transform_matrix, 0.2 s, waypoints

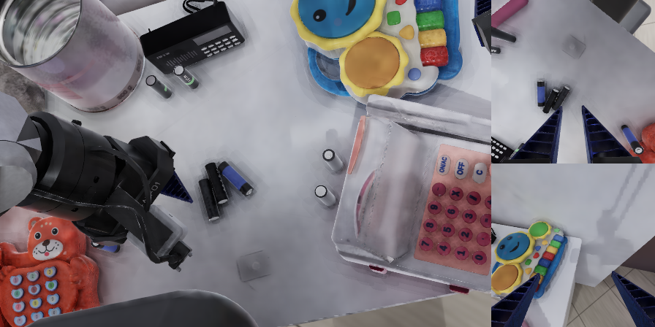R 436 -326 152, 78 20 -59, 25 -97 0, 103. L 309 90 57, -12 -26 -96, -62 77 -13, 30. Camera 93 -200 835, 30 24 -92, -16 -94 -30
right matrix: 0.570 0.248 0.783 0.436 0.144 -0.969 0.202 -0.326 0.809 -0.002 -0.588 0.152; gripper: 0.103
left matrix: -0.773 -0.623 -0.121 0.309 -0.581 0.772 -0.258 0.090 0.254 -0.129 -0.959 0.057; gripper: 0.030

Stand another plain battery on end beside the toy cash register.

left matrix: -0.825 -0.560 -0.082 0.308 -0.538 0.821 -0.194 0.088 0.176 -0.116 -0.978 0.055
